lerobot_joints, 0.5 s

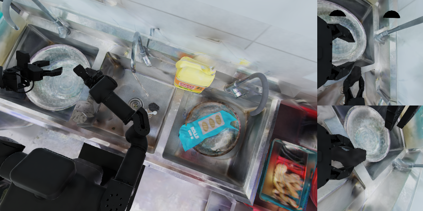R joints -61 -2 68 -77 -65 60 -12, 482 212 22, 29 51 -81, 87 -50 0, 67. L joints 9 66 28 -119 108 72 40, 450 382 134, 59 -6 -81, -10 -100 1, 81. Camera 318 -288 1087, 12 4 -99, 34 -94 0
{"right_j1.pos": -60.8, "right_j2.pos": -2.4, "right_j3.pos": 68.2, "right_j4.pos": -76.9, "right_j5.pos": -64.7, "right_j6.pos": 60.2, "right_j7.pos": -12.4, "right_grip.pos": 62, "left_j1.pos": 8.7, "left_j2.pos": 65.6, "left_j3.pos": 27.9, "left_j4.pos": -119.3, "left_j5.pos": 108.1, "left_j6.pos": 71.5, "left_j7.pos": 40.2, "left_grip.pos": 75}

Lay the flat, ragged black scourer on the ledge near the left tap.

{"right_j1.pos": -62.5, "right_j2.pos": -2.7, "right_j3.pos": 71.8, "right_j4.pos": -75.6, "right_j5.pos": -67.7, "right_j6.pos": 57.0, "right_j7.pos": -12.9, "right_grip.pos": 75, "left_j1.pos": 8.7, "left_j2.pos": 65.6, "left_j3.pos": 27.9, "left_j4.pos": -119.3, "left_j5.pos": 108.1, "left_j6.pos": 71.5, "left_j7.pos": 40.2, "left_grip.pos": 74}
